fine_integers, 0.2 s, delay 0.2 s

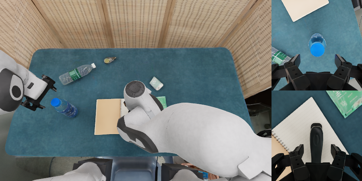R 340 26 73, -1 -1 -100, -50 -86 2, 60. L 332 411 261, 0 0 -100, -94 34 0, 76. Camera 150 15 867, 37 2 -93, 7 -100 0
34020,2570,7278,30170,-8167,-108,5966,33244,41083,26097,18000,-25730,-31,7558

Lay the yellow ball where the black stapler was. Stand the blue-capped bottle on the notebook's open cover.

31744,-6536,13696,30539,-8198,-838,7954,33233,41063,26091,17998,-25728,-32,7579
